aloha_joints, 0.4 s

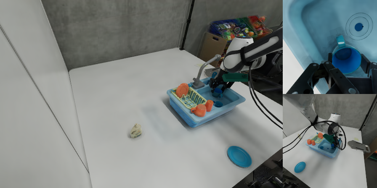R joints -24 55 6 -88 -9 142 16, 652 -223 74, -1 0 -100, 48 88 -1, 59. Camera 285 537 640, 66 -36 -66, -47 -88 2
[-0.419, 0.958, 0.098, -1.543, -0.162, 2.482, 0.286, 0.67]

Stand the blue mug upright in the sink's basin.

[-0.417, 0.959, 0.098, -1.543, -0.160, 2.483, 0.287, 0.81]
